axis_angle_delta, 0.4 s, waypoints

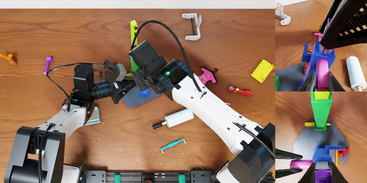R 343 13 197, 44 18 -88, 42 -91 2, 14. L 327 51 162, 35 -90 -27, -87 -41 26, 13. Camera 29 36 909, 33 0 -94, 0 -100 0

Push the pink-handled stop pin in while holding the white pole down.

right position: 0.2 0.3 1.6; rotation: 0.67 -0.71 0.22 2.2; gripper: 0.0
left position: 0.0 0.0 0.0; gripper: 0.0
